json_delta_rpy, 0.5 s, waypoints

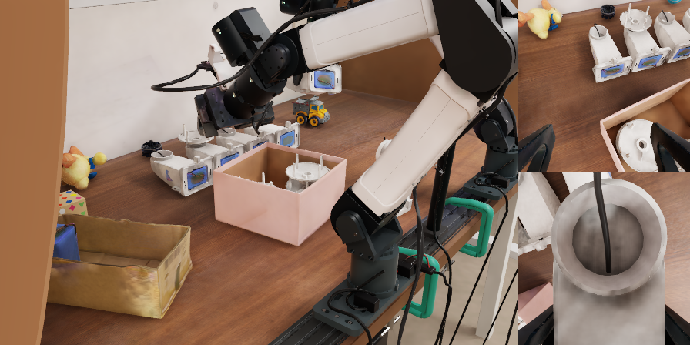R 432 -186 183, 9 16 -98, -33 -93 -18, 63. L 324 209 201, 76 -24 -60, -30 -96 1, 73. Camera -289 807 480, 61 -69 -40, -75 -66 -1

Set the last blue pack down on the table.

{"right": {"position": {"x": 60.9, "y": -75.5, "z": -48.0}, "rotation": {"roll": -11.7, "pitch": -8.5, "yaw": 16.0}, "grip": 0.23}, "left": {"position": {"x": 37.9, "y": 100.6, "z": -17.2}, "rotation": {"roll": 0.5, "pitch": 9.1, "yaw": 16.0}}}
